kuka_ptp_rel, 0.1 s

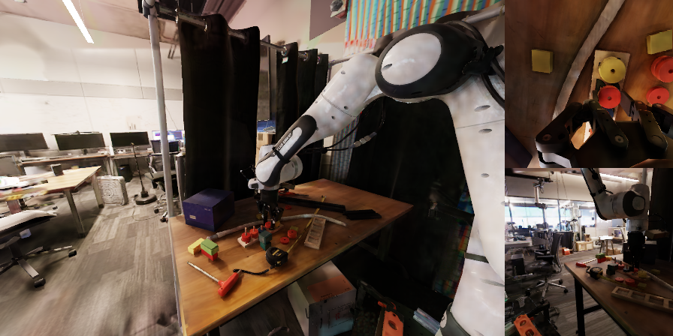R joints -1 18 -2 -122 2 140 -93, 573 -29 39, 0 0 -100, -100 4 0, 36. Camera 135 471 457, 71 -66 -24, -69 -72 -3

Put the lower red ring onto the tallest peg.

PTP_REL {A1 0.54, A2 -0.48, A3 0.19, A4 0.37, A5 -0.12, A6 -0.85, A7 0.80}
GRIP(0.0)
